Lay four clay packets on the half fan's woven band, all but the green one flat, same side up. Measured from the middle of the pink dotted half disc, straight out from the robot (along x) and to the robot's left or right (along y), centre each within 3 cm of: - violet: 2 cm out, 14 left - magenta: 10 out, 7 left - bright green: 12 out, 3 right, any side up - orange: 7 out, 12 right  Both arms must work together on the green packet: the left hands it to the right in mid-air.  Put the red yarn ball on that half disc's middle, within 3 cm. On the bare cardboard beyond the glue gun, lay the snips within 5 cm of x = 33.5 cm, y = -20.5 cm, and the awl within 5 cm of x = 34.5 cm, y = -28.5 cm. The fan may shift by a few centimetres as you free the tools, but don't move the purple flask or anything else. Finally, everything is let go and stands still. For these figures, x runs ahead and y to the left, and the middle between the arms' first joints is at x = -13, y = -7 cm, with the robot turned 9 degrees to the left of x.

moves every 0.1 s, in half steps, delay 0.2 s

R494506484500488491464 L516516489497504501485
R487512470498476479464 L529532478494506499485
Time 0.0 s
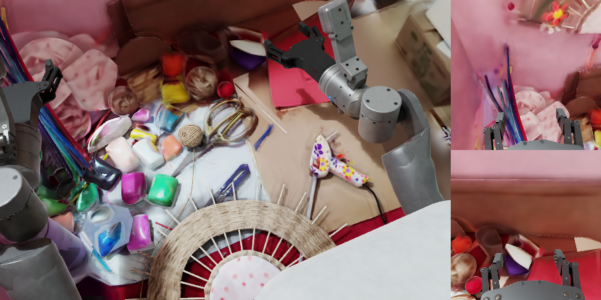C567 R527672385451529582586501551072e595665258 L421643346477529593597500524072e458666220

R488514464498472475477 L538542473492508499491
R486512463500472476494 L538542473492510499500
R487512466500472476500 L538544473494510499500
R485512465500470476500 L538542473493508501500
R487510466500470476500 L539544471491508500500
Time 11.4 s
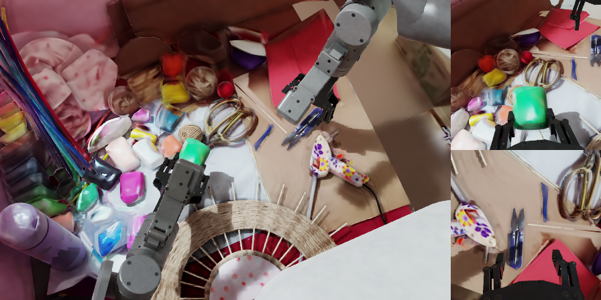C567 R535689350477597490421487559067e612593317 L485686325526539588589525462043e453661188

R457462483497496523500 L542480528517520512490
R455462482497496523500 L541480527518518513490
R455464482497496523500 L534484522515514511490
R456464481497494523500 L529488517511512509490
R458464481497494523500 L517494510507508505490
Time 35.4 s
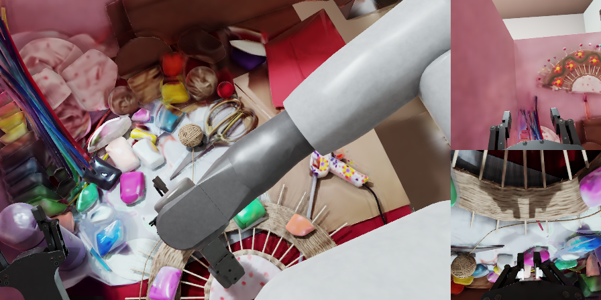C567 R472693300476594524432501426013e550592317 L431634284467450580593499538057e482647159

R482528486500486500500
R490538493500494500500e501554498
R495542498e509564500
R499546497
R499536502
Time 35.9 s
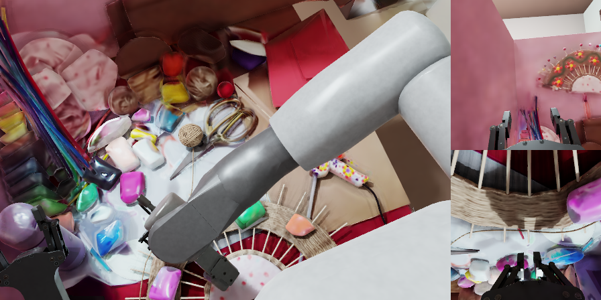C567 R468701297472594521441500419013e548599315 L431634284467450580593499538057e482647159

R500526500
R498512499500500500487e509530500
R498504499500500500487e511526500
hold
hold
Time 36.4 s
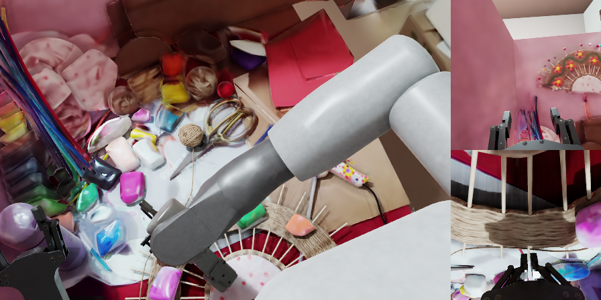C567 R467706297472594521441500420002e548607315 L431634284467450580593499538057e482647159

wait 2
R503496497
R504492495
R506494492
R505494489e513522501
R506496487e515528500
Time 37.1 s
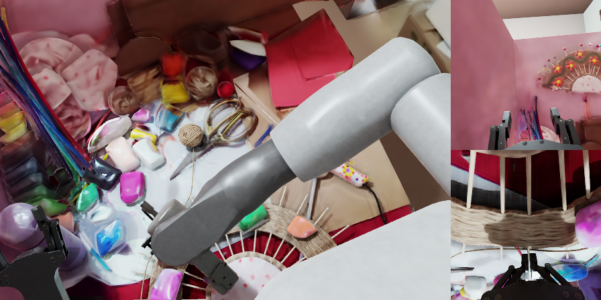C567 R468706296473594520440500420003e550608315 L431634284467450580593499538057e482647159

R506500481
R504500486
R503502493
R502502496500500500514
R501500498500500500511e503510499
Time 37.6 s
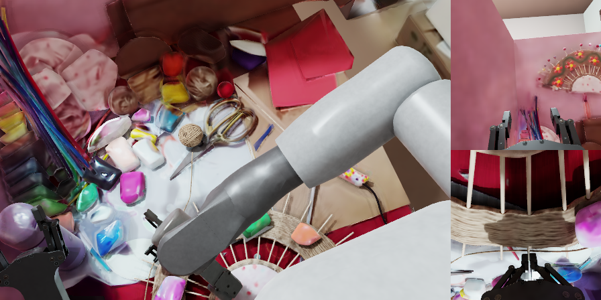C567 R469706293473594520440500420003e551612315 L431634284467450580593499538057e482647159

R500500500502500501508e503508499
hold
hold
hold
R498482504
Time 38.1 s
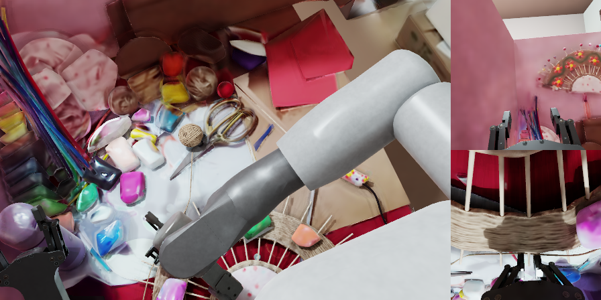C567 R469706292472594520440500420013e552612315 L431634284467450580593499538057e482647159

R500466504500496500500
R495462515500486500500
R495464526500478500500
R493468536501472503500
R493472541501470503500e528482515
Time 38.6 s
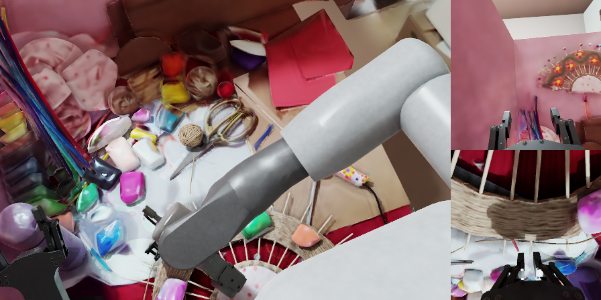C567 R470701293472594518447500415013e553609316 L431634284467450580593499538057e482647159

R498486525502484501500e518498508
R498496510
hold
hold
hold
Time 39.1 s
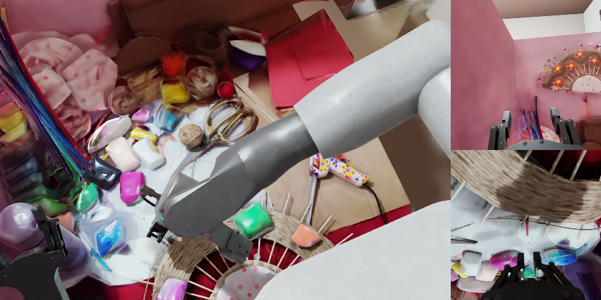C567 R469697299469594514460500408013e558606319 L431634284467450580593499538057e482647159

R493512501504500511500
R488526503509502524500
R499542497506502516500
R503546493502500505500
R498540499
R498536499e502536490
R497526501e506534492
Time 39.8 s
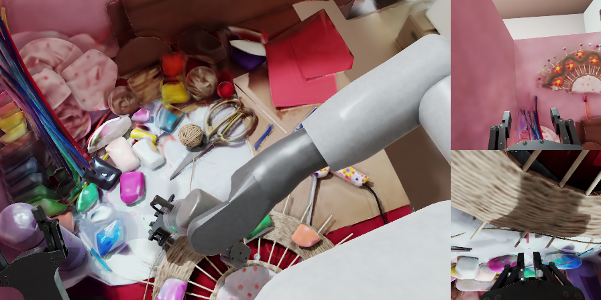C567 R466704300457588519460500409013e560611318 L431634284467450580593499538057e482647159

R499520497
R499510502500502500488
R502508501500500500488
R504506502
R504504502
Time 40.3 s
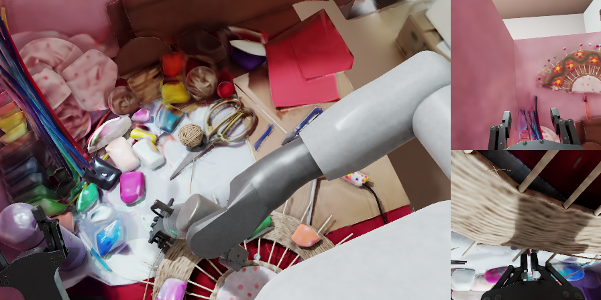C567 R466708300457588519460500408003e560617317 L431634284467450580593499538057e482647159

R504504502
R504504500
R495500507
R485496513499502497498
R477496518
R471496520502504501498
